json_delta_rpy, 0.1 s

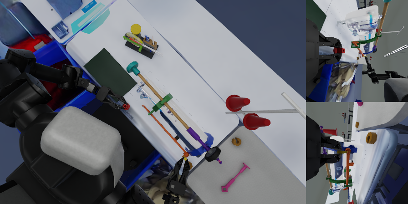R 214 -354 138, 86 35 -37, -38 93 0, 13. L 184 70 62, 26 -95 -17, -96 -26 0, 19. Camera 263 -78 1104, 5 5 -100, 71 -70 0

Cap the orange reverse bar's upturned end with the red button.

{"right": {"position": {"x": -0.4, "y": 0.0, "z": -0.2}, "grip": 0.39}, "left": {"position": {"x": 0.3, "y": 0.4, "z": -0.2}, "grip": 0.00}}
